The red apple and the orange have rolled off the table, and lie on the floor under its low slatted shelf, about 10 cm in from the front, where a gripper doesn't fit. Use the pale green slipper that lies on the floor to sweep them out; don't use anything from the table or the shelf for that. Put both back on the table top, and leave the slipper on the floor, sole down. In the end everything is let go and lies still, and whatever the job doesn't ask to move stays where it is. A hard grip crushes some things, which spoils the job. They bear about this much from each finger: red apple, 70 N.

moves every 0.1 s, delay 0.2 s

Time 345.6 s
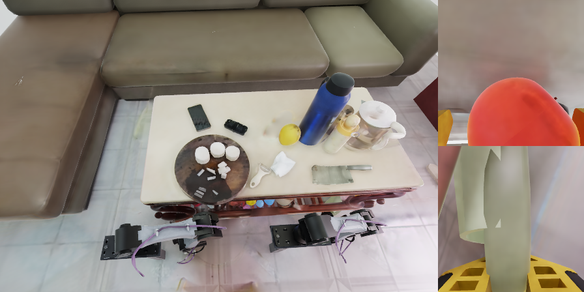C559 R659813327529557577541565437016 L452817303481584550405498468092

R514503490497508498490
R514503490497508498490
R513503490497508498490
R513504490497508498490
R514503490497508498490
R509504489498510499490
R504504488500511500490
R499504486501513500490
R494503485501514502490
R497502486501514502490
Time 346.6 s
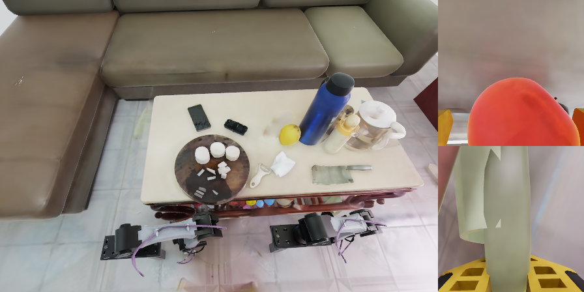C559 R659813327531556577540565436016 L452817303481584550405498468092

R499502488501513502490
R507502491501510502490
R513502492502509503490
R519502493502507503490
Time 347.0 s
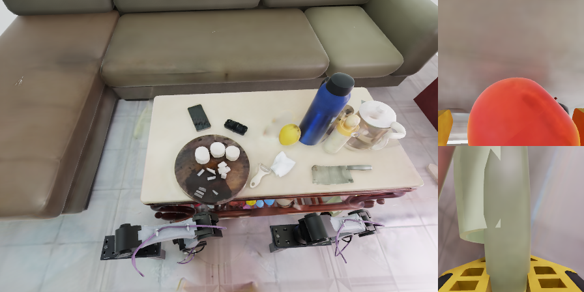C559 R658814326535556575539564434016 L452817303481584550405498468092

R523502494501505503490
R522502494501505503490
R519502492501506503490
R516502491500507503490
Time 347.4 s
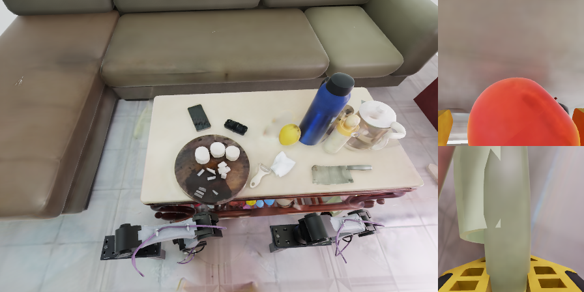C559 R659814326534555576539565435016 L452817303481584550405498468092

R515502490499507502490
R515502490499507502490
R515502490499507502490
R515502490499507502490
R515502490499507502490
R515502490499507502490
R514502490499507502490
R514502490499507502490
R515502490499507502490
R515502490499507502490
R513502490499506502490
R511502491499504502490
R506503491500500501490
R502504491500497502490
R499504489500494502490
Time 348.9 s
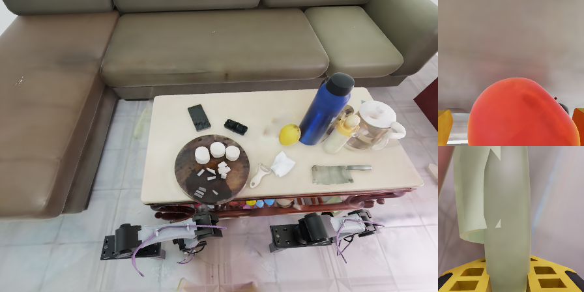C559 R660814327533555577539566436016 L452817303481584550405498468092

R495504488501492503490
R491504486501492504490
R487503485501492505490
R484503485501492506490
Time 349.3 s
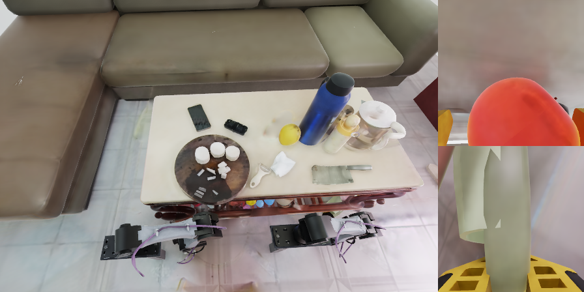C559 R660814326530554579544565439016 L452817303481584550405498468092

R482503485502492507490
R481503484502492507490
R479503484502492507490
R477502481502493507490
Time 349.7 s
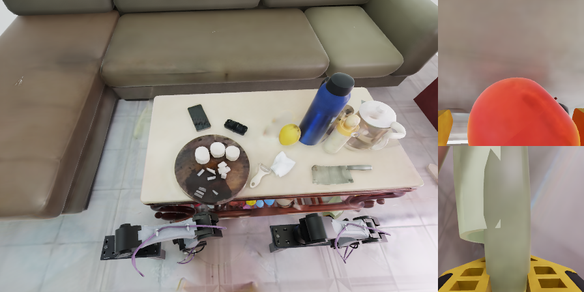C559 R660814321523554581551564443016 L452817303481584550405498468092

R475502478501494507490
R472501473501496506490
R472501469500497505490
R471498457494500500490
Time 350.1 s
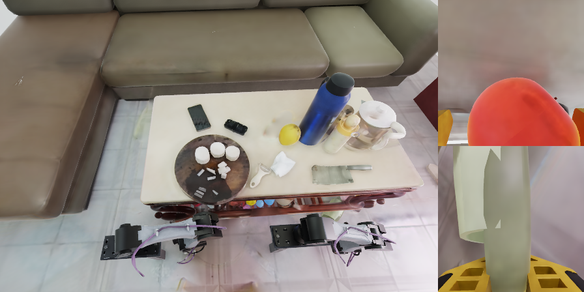C559 R657814316518554582554564446016 L452817303481584550405498468092

R471495446488503495490
R478493448482506490490
R495491453478506483490
R513491463474504477490
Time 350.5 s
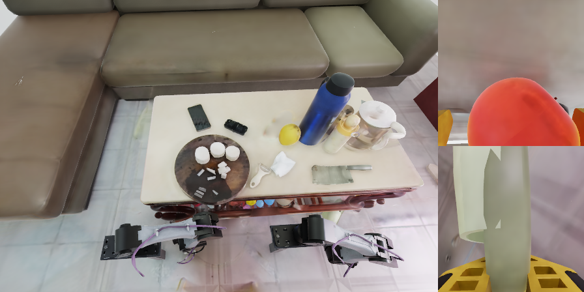C559 R648814305517556581555563445016 L452817303481584550405498468092

R525491468472502473490
R533490470471503472490
R538490471470505472490
R544490471470507473490
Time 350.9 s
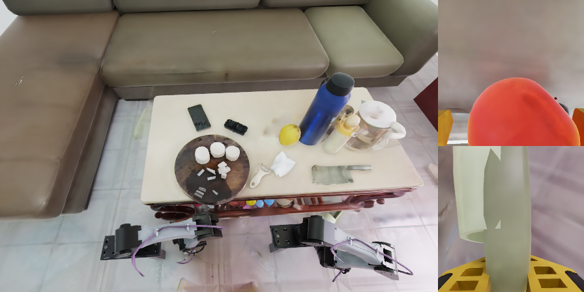C559 R638812296524568569554549432016 L452817303481584550405498468092

R548491471469509474490
R549491470472510476490
R549492470474510477490
R542494473479510482490
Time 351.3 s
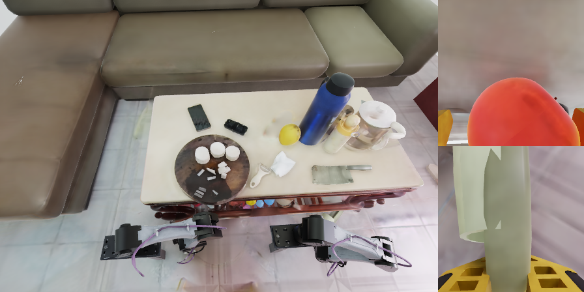C559 R638811294535578552563522425016 L452817303481584550405498468092

R532496478485509486490
R522496485491508491490
R517496490496507493490
R514496494499506494490
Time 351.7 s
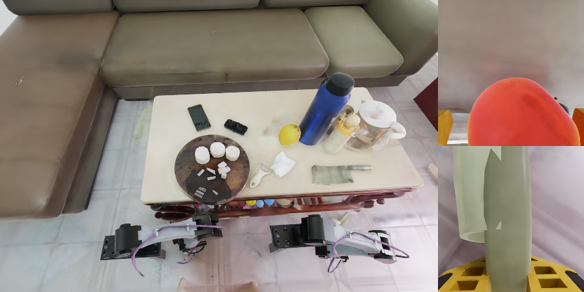C559 R646811289548580535562498422016 L452817303481584550405498468092

R512496495501505495490
R511496497502504496490
R510496500502503496490
R509495501502501496490
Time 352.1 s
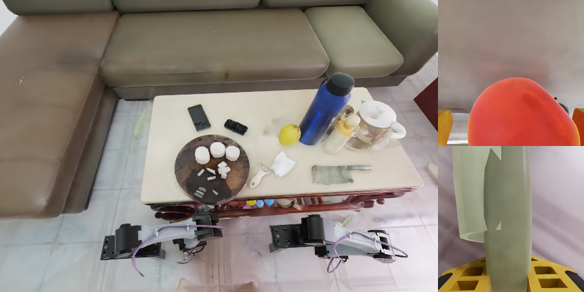C559 R647811287551581531559493420016 L452817303481584550405498468092

R507495502502500496490
R505495504502498497490
R505495505503497497490
R505496505503497497490
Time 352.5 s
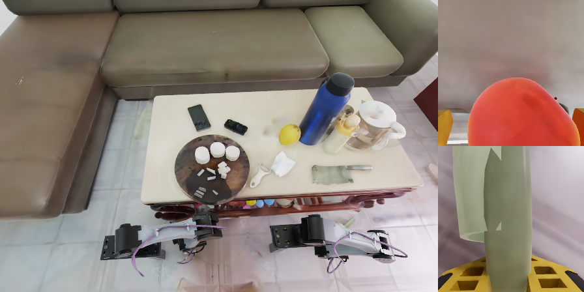C559 R648811286552581528556492417016 L452817303481584550405498468092

R505496505503497497490
R504496505502497497490
R504496505502497498490
R504496504502498498490
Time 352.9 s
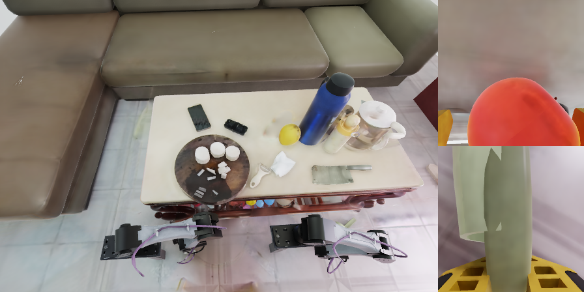C559 R648811285553580527555492417016 L452817303481584550405498468092

R503496504502498498490
R503496504502498498490
R503496504502498498490
R503496503501498498490
R503497502
R503497501
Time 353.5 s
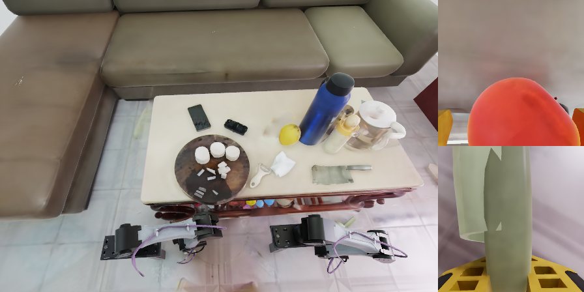C559 R648811286553580529556493418016 L452817303481584550405498468092

R503497500
R503498500
R502498500
R502499500
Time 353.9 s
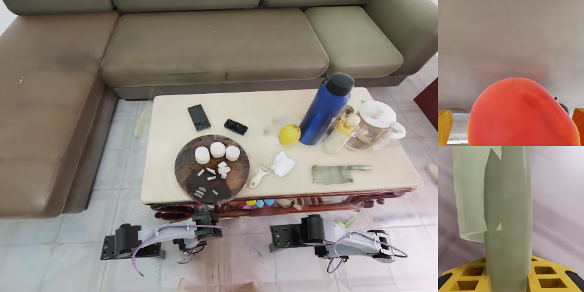C559 R649811287553579530557493418016 L452817303481584550405498468092

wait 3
R500499499498501503490
R500500499496501507490
R500500498493502511490
R501500497491502514490
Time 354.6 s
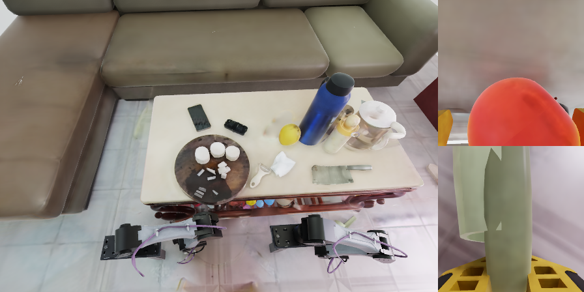C559 R649811287553579530557493418016 L452817303481584550405498468092

R501501496490503516490
R495505494489505519490
R487508492490506521490
R481511491490507521490
